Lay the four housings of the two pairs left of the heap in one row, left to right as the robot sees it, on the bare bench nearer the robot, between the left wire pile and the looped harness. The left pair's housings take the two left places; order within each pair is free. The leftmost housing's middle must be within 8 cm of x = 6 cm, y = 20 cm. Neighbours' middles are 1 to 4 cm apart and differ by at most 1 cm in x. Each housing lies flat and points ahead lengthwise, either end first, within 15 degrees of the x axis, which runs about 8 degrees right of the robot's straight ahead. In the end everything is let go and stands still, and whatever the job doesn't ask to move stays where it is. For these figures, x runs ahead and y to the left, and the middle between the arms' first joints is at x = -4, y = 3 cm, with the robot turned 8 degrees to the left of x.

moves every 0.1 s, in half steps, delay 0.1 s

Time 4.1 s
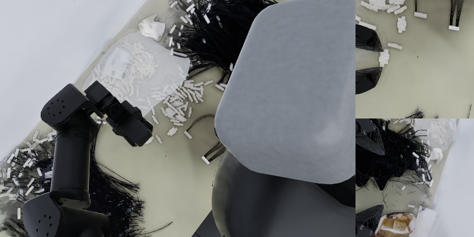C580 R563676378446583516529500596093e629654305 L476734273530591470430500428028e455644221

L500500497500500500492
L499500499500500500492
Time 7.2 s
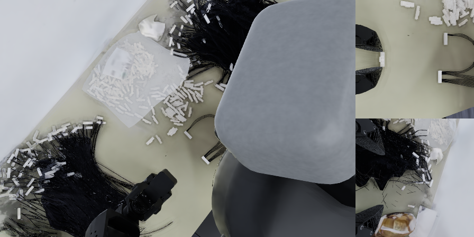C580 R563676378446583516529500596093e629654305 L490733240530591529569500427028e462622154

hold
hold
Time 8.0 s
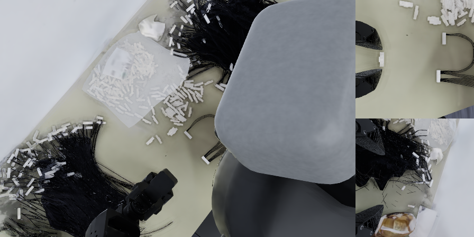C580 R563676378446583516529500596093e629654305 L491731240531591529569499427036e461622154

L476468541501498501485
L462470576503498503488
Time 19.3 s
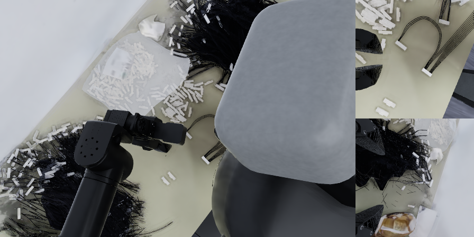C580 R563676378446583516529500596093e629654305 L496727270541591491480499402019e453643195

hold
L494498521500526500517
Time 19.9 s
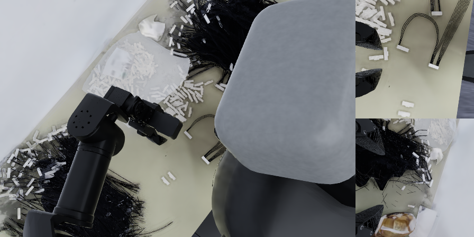C580 R563676378446583516529500596093e629654305 L494727277538590479448502415035e453643212

L491500516499510504500
L496502496
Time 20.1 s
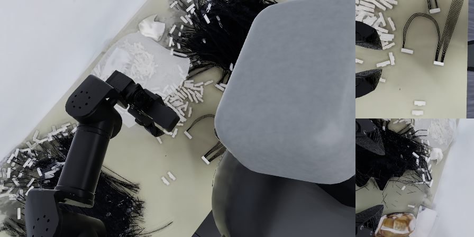C580 R563676378446583516529500596093e629654305 L493727281535590476440502420035e454643220

hold
hold
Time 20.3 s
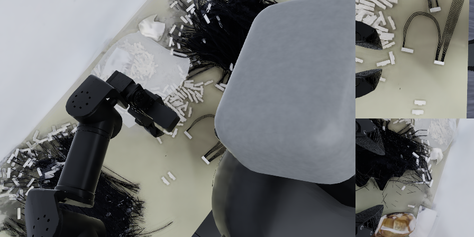C580 R563676378446583516529500596093e629654305 L493727281535590475440501420035e454642220

hold
hold
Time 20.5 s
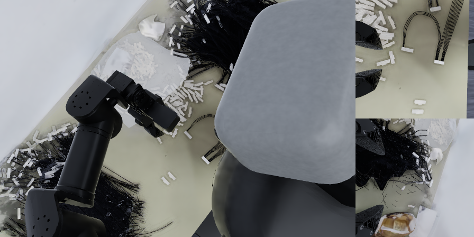C580 R563676378446583516529500596093e629654305 L493727280534591475440501420035e454642220

hold
hold
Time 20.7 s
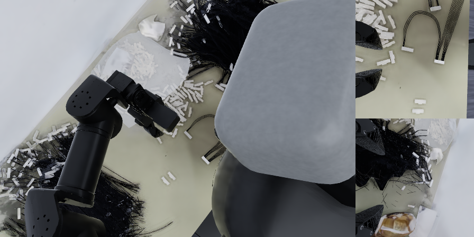C580 R563676378446583516529500596093e629654305 L492727280534591475440501420035e454642220

hold
L501510496500480500485
L501520490499460501485
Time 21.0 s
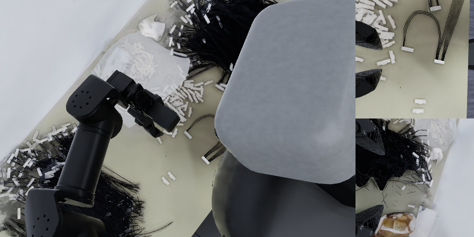C580 R563676378446583516529500596093e629654305 L492727281534591476443500418033e453643217

L502528483497458500488
L505530486499466499495
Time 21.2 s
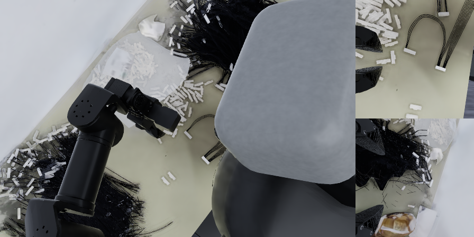C580 R563676378446583516529500596093e629654305 L492730279536591480454499411024e453644214

L504522493501482499500
L501516496501494499500
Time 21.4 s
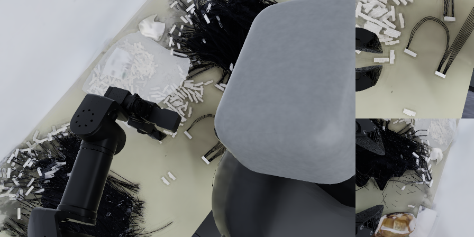C580 R563676378446583516529500596093e629654305 L493733278539591483464498407021e454645210

L501506501501498499478
L501504501500498500478
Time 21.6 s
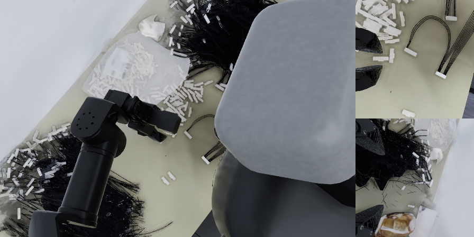C580 R563676378446583516529500596093e629654305 L492733278539591484464499407018e454645209

L503502503501498499486
L503500503501500499494
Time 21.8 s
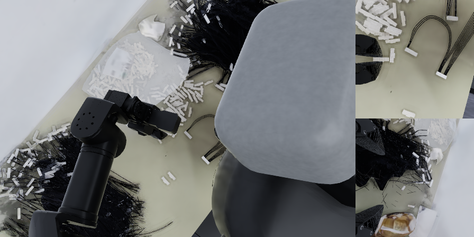C580 R563676378446583516529500596093e629654305 L492734278539591484464498407006e454645209

L503500503501500499494
L501500501501498499494
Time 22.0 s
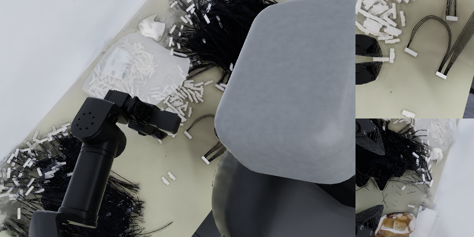C580 R563676378446583516529500596093e629654305 L492734278539591484464499407006e454645209

L501492501
L500484500
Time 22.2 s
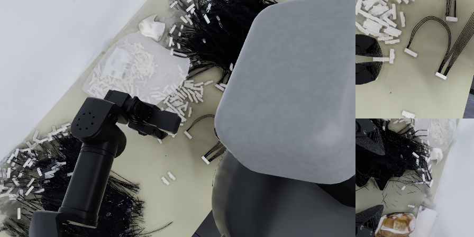C580 R563676378446583516529500596093e629654305 L493733278539591484465499406006e454645209

L500476500
L496470499
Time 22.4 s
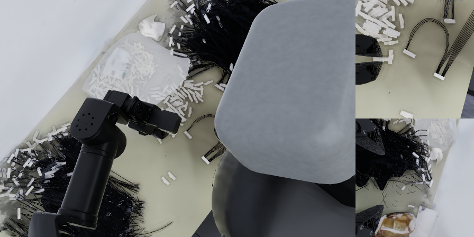C580 R563676378446583516529500596093e629654305 L493731278540590485465500406006e454645208

L494480500
L494492500
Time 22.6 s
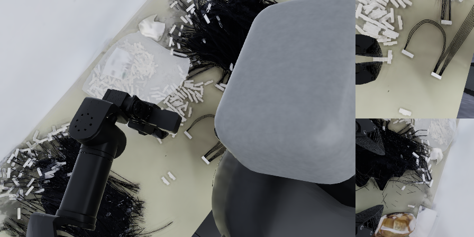C580 R563676378446583516529500596093e629654305 L493729278540591485465500406006e453644208

L497498497
L497498497
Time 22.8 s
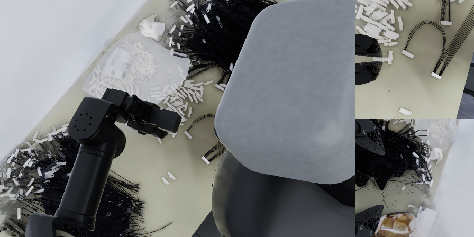C580 R563676378446583516529500596093e629654305 L493729278540591485465500406006e453644208

L497500497
L496500499
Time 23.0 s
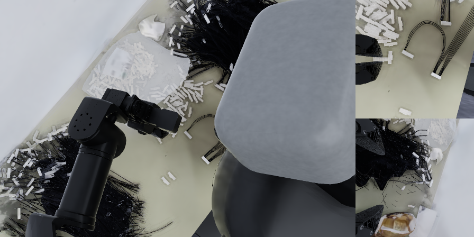C580 R563676378446583516529500596093e629654305 L493729278540591485465500406006e453644208

hold
hold
hold
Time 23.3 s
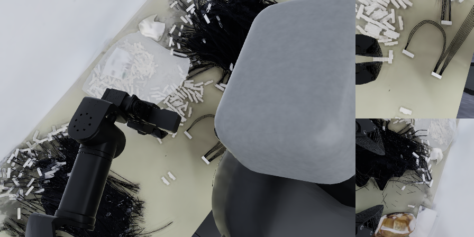C580 R563676378446583516529500596093e629654305 L493729278539591485465499406006e453644207

hold
L509494467500516500494
L516490436500530500494
L526498399499544501494
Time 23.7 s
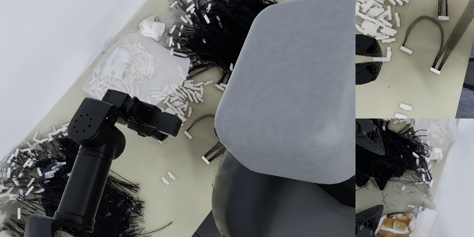C580 R563676378446583516529500596093e629654305 L494728272538591481456500410006e452643205

L531506379499554501494
L532516388499548499494
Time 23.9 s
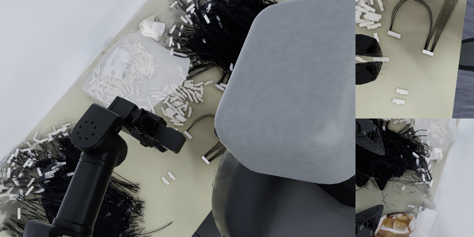C580 R563676378446583516529500596093e629654305 L496728264534591476444499417006e452642203

L529522407499538499494
L518522448499520499494
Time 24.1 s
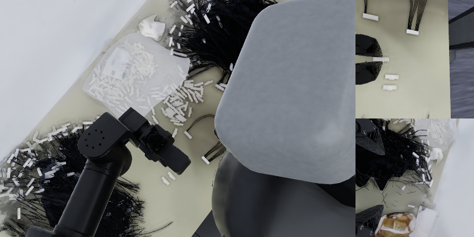C580 R563676378446583516529500596093e629654305 L498730252528591470429498429006e451642199

L512520481500506497494
L506516500
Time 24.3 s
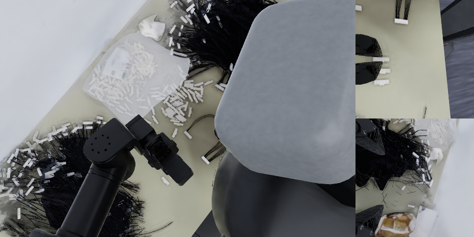C580 R563676378446583516529500596093e629654305 L499732249528591469427498431006e452642199

L508512500
L508508500
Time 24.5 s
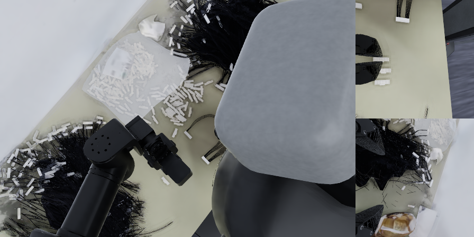C580 R563676378446583516529500596093e629654305 L499733249528591469427498431006e452642199

L507504498
L508502500
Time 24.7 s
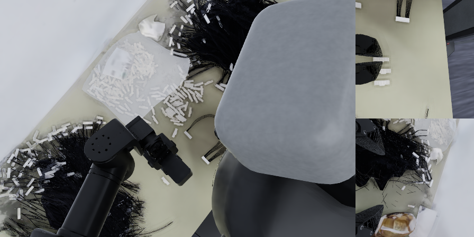C580 R563676378446583516529500596093e629654305 L499733249528591469427498431006e452643199

L508502500
L507502501
L507502501
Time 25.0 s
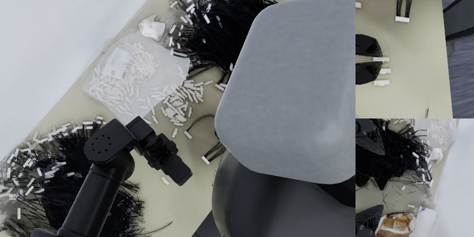C580 R563676378446583516529500596093e629654305 L499733249528591469427499431006e452643199

L506500500
hold
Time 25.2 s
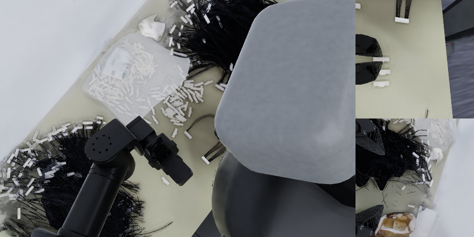C580 R563676378446583516529500596093e629654305 L500733249528591469427499431006e452643199

hold
hold
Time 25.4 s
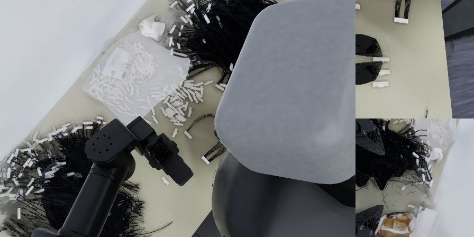C580 R563676378446583516529500596093e629654305 L500733249528591469427499431006e452643199

L500500500500500500514
L500500500500500500510
L500490500500500500508
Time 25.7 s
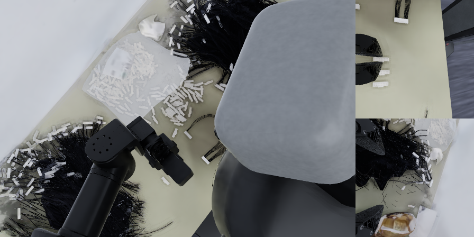C580 R563676378446583516529500596093e629654305 L500733249528591469427499431010e452643199

L500478500
L493470513500516503506
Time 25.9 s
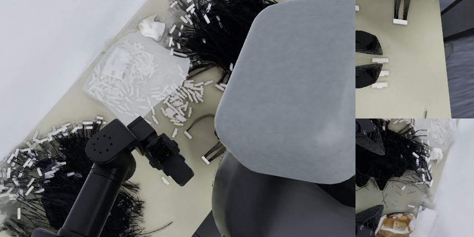C580 R563676378446583516529500596093e629654305 L501732249529591469427500431015e452643199

L490470529502530504506
L494474557507556504505
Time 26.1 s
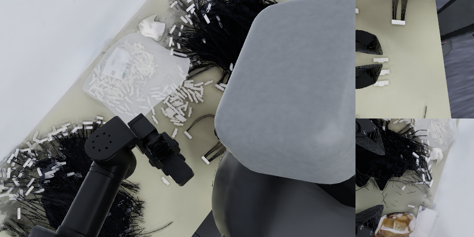C580 R563676378446583516529500596093e629654305 L500729250526591467423499437017e452642202

L491480571509576505500
L492486585509584505500e516472665
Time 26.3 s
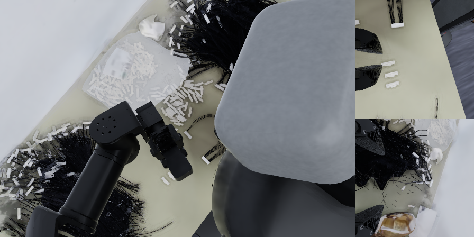C580 R563676378446583516529500596093e629654305 L500727256518592465410500456020e452642212

L491492587509586505500e531460667
L486496585509586505500
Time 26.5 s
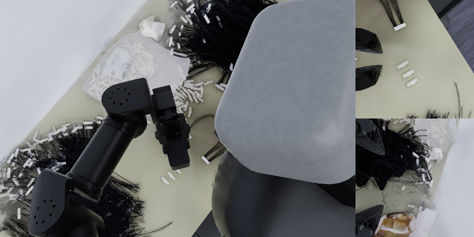C580 R563676378446583516529500596093e629654305 L500726264506593464401501485020e455640228

L489500583509584502500
L493504564507562501500
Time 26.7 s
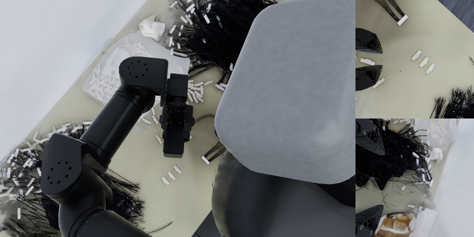C580 R563676378446583516529500596093e629654305 L499726272494594467401500516020e460637242

L498504550506542500500
L500504524503520500500e521490530
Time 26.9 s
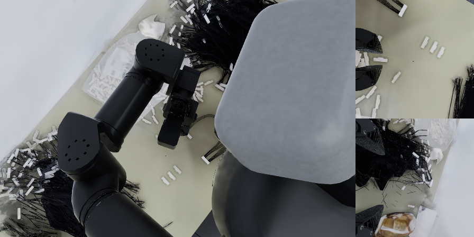C580 R563676378446583516529500596093e629654305 L498726278488595471407499536020e465636249

L505500510e505488515
L493498505
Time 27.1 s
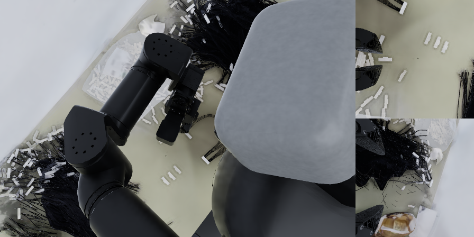C580 R563676378446583516529500596093e629654305 L499727279487595472409499541020e467636252

L497498503
hold
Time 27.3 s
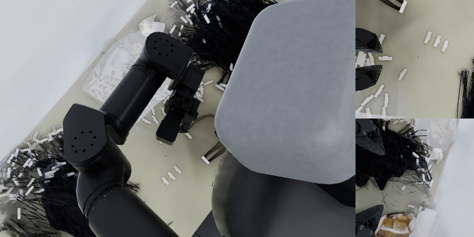C580 R563676378446583516529500596093e629654305 L498727280486595473409499541020e467635252

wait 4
L498510496
L498522490499500499500
L501530484
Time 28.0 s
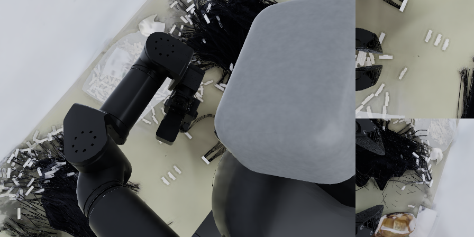C580 R563676378446583516529500596093e629654305 L498728280486595473409498542020e468636252

L501534487e504506498
L502526491e500494506
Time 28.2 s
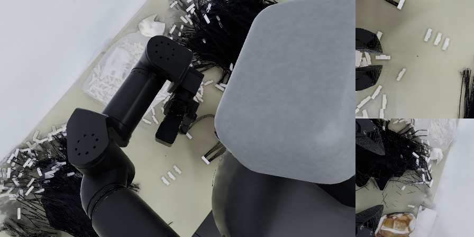C580 R563676378446583516529500596093e629654305 L498732278487595472409500541020e468637251

L499514499
L500506500500500500479
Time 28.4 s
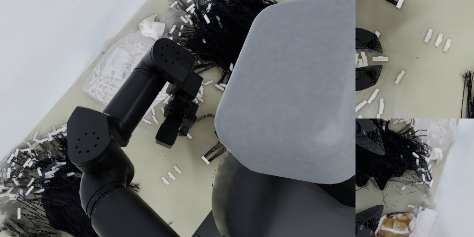C580 R563676378446583516529500596093e629654305 L498733278487595472409499541020e468637252

L503502497499500499479
L503500497499500499486
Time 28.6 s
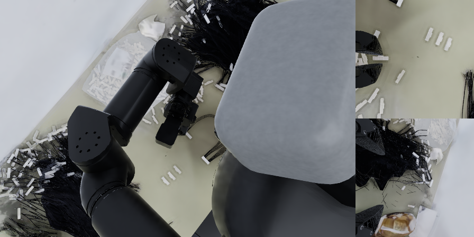C580 R563676378446583516529500596093e629654305 L498734278487595472409499541006e469637252

L501500499500500500494
L501502499500498500494
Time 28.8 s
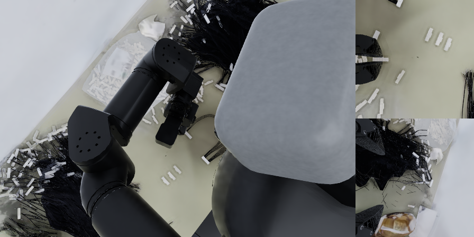C580 R563676378446583516529500596093e629654305 L498734278487595472409500541006e469637252

L500502497500500500494
L497494497
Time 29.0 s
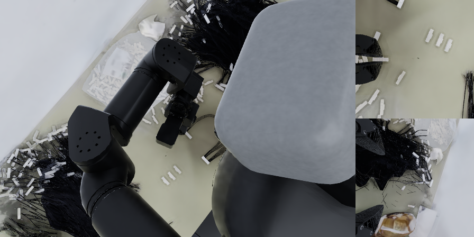C580 R563676378446583516529500596093e629654305 L498734278487595472409500541006e468637252

L499484499
L496476502e482462513
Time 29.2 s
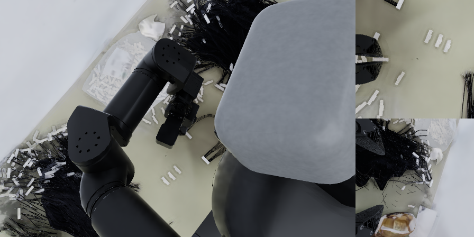C580 R563676378446583516529500596093e629654305 L499732278488595472409500541006e468635252

L496472502e479456514
L493480502
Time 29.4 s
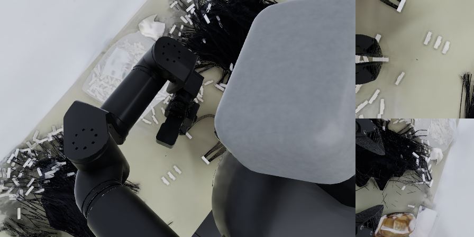C580 R563676378446583516529500596093e629654305 L499730278488595472409500541006e466632253

L494494500
hold
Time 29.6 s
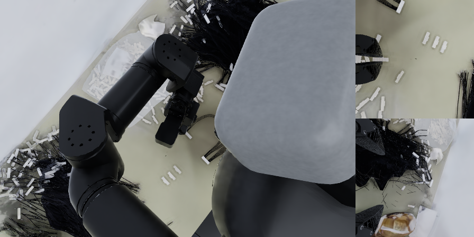C580 R563676378446583516529500596093e629654305 L498729278487595472409500541006e465631254

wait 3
L501494490500484500494
L505490480500468500494
